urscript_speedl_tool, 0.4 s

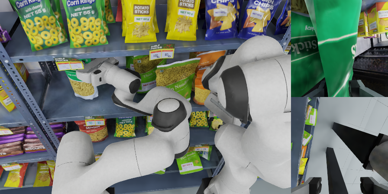R 323 800 577, -27 89 -36, 40 -23 -89, 51. L -280 621 799, -84 -5 54, -53 -12 -84, 19. Camera 865, 0 74 68, 100 0 0

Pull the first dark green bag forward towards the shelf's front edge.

speedl(in_tool([0.000, 0.000, 0.000, 0.00, 0.00, 0.00]), a=5) # right
rq_move(79) # right
speedl(in_tool([0.003, 0.001, 0.000, 0.00, 0.00, -0.01]), a=5) # left
rq_move(208) # left
